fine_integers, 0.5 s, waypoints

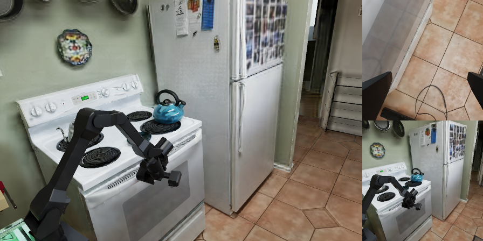R 455 -24 -93, 38 12 -92, 26 -96 -2, 86. Camera -159 -583 536, 76 53 -38, 55 -83 -7
45516,-2441,-9330,-29807,-3951,-6089,8565

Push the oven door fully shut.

45747,-529,-9100,-29749,-3828,-6042,8575
